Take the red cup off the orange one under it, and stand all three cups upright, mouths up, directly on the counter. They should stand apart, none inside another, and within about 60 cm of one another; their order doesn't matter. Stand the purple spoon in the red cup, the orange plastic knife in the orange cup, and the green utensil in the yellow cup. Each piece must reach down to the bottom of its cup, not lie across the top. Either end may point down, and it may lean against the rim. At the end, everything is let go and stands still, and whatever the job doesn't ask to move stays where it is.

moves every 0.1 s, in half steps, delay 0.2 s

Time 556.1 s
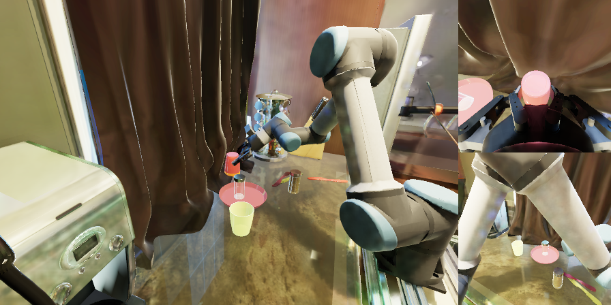C522 R507607488426567499498500600061

R500464500
R500462500
R498466502
R498466502
R500464500
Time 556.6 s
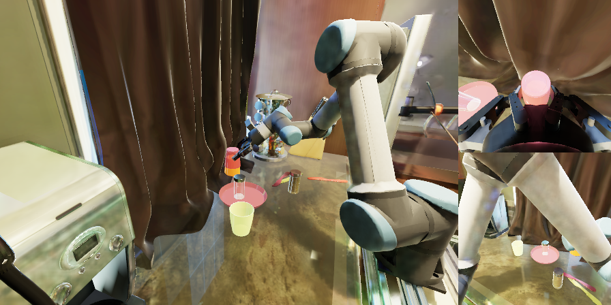C522 R507600488426567498498500600061

R500460500
R500460500
R500462502
R500462502
R500464502
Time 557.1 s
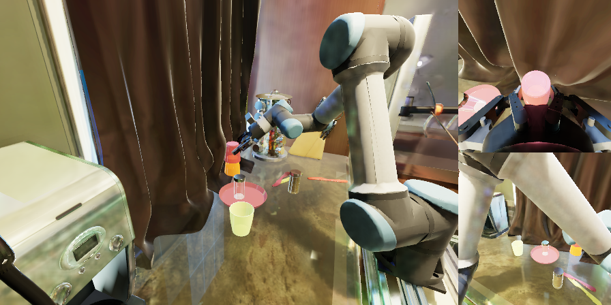C522 R507593487426567498498500600061

R500464500
R500464500
R500460502
R500460502
R500470500
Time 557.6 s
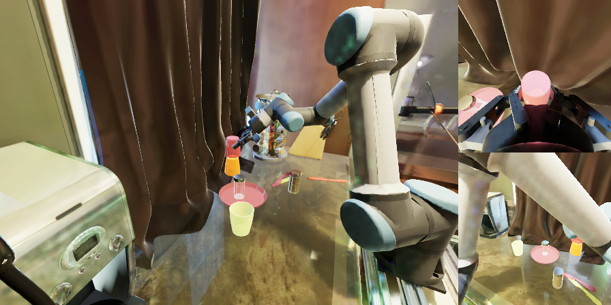C522 R507587488426567498498500600061

R500484500
R500492500
R500494502
R500494500
R500494500
hold
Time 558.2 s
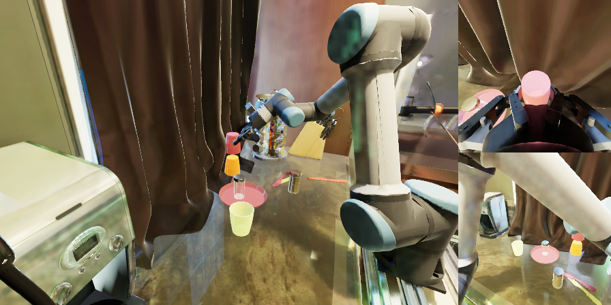C522 R507583488426567498498500600061

hold
hold
R502500492500498498490
R510504470507492490490
R523512437515484481490
R539520404524476471490
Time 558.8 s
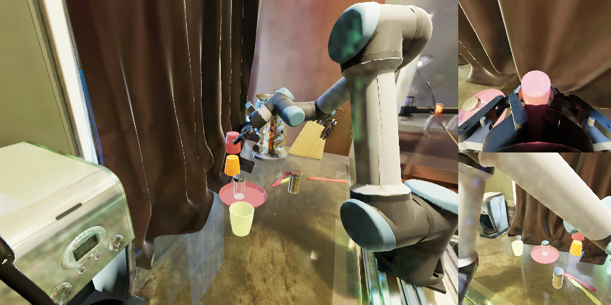C522 R508582486427568498496499600061

R557528375528466463490
R574534354530458458490
R591540339531450452490
R607544334529444449490
R619546334527440449490
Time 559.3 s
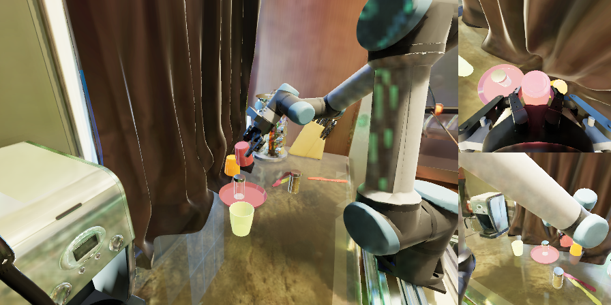C522 R522588458451587498466483593061

R627546341523440451490
R626544355519442453490
R619540374514446457490
R604536400510452462490
R582528424506462470490
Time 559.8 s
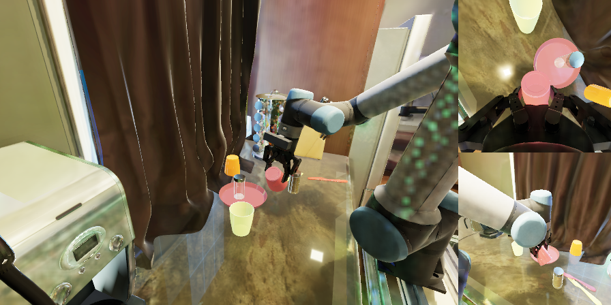C522 R550598423488599501423490563061

R553518453503476482490
R523510477500490492490
R506506492
R500504498
hold
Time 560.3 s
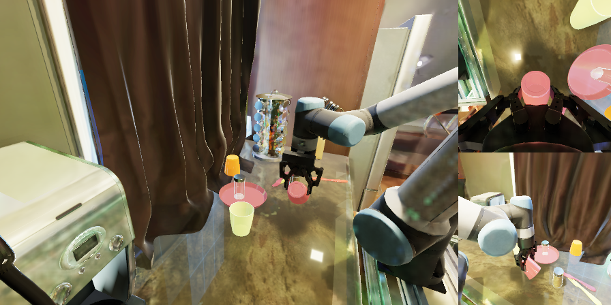C522 R561602413502600503412500548061

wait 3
R502508500512500493490
R502514500527500485490
R502518500537500480490
R502518500537500480490
R502520502537500480490
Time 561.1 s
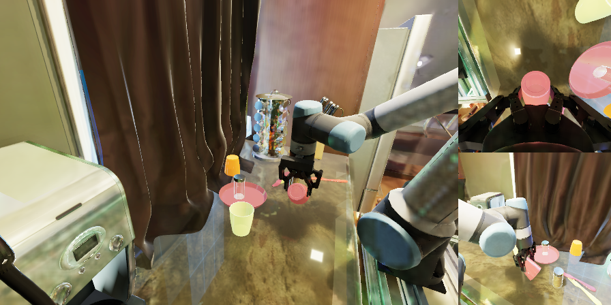C522 R561604414509598517412500548061

R502522502537500478490
R502524500537500478490
R502524500537500480490
R502524500535500482490
R502524500533500482490
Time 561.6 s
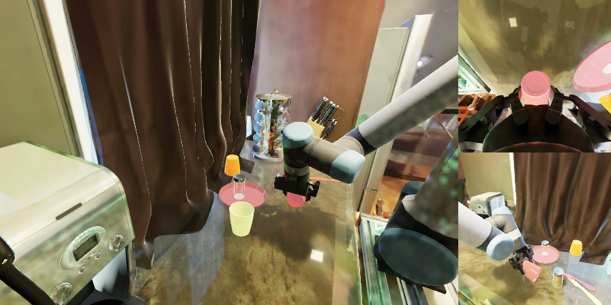C522 R562608414525586545412500548061

R502518500523500485490
R502516500523500487490
R500516500523500487490
R500516500525500487490
R500512500512500493490
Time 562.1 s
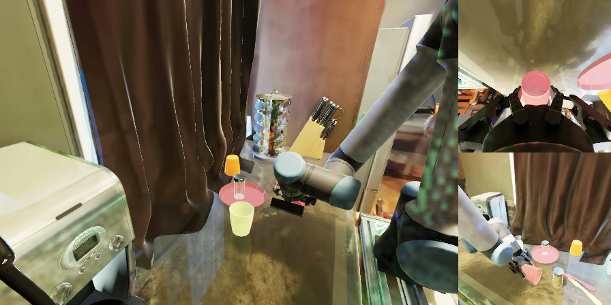C522 R562612414534570562412500548061

R500508500
R500504500500500500524
R500502500500500500524
R500500500500500500524
R500500500500500500517
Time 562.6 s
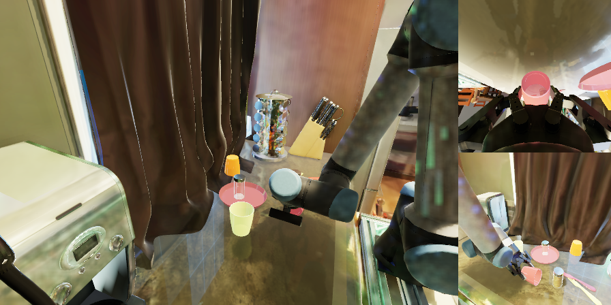C522 R562614415537565566412500548068

hold
hold
R500502502485500509500
R502504504471500516500
R504502506461500522500
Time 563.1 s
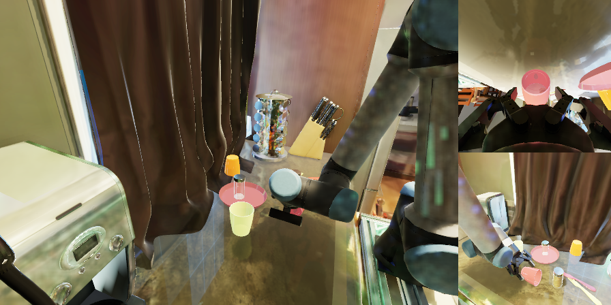C522 R562614415536567565412501548085

R504502506461500522500
R504500506461500522500
R504502504463500520500
R504500504475500513500
R502500504479502513500
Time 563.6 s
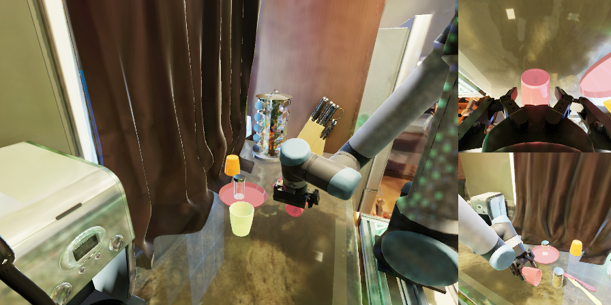C522 R562615416524587543412500548085

R502498506477502513500
R502498506475500515500
R500496506477500513500
R500498506479500513500
R500496506479500513500
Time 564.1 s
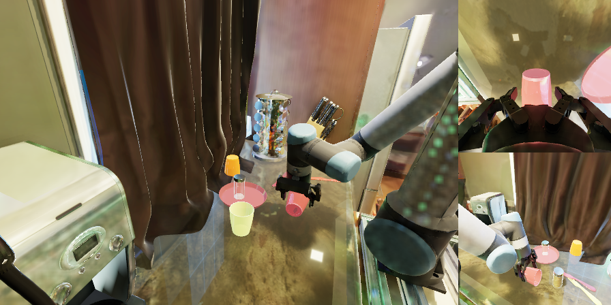C522 R563615416514596524412501548085

R502498506481500511500
R500496506481500511500
R500498506481500511500
R500496506479500513500
R502496506481500511500
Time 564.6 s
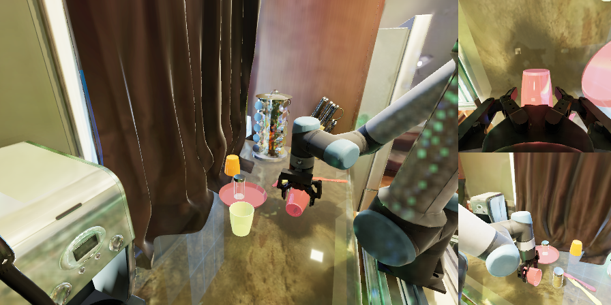C522 R563615417504600506412501548085

R500496506475500515500
R500498504469500518500
R498498504463502522500
R498498502461502524500
R498498502461500522500
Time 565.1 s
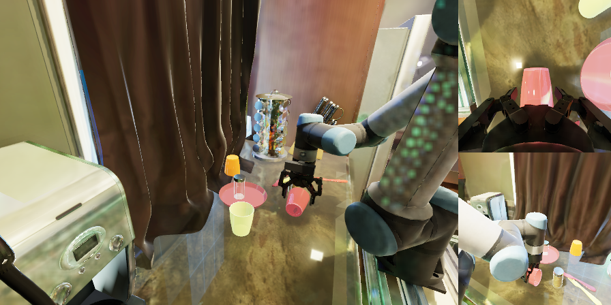C522 R564615417492598484412501548085

R498498500461500522500
R498498502475500513500
R500498502490500507500
hold
hold
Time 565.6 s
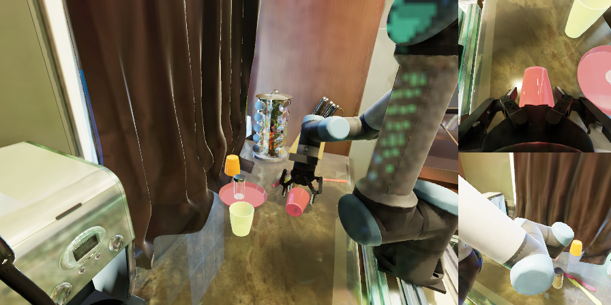C522 R563615417479590461412501548085

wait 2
R502504506
R503510510
R504508508
R502504504
R500498502500500500460
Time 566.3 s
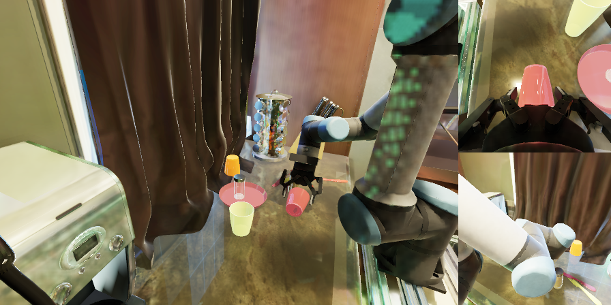C522 R564616418479590461412500548085

R500498502500500500460
R500498500500500500460
R500498500502500500460
R500496500502500500460
R500496500500500500460
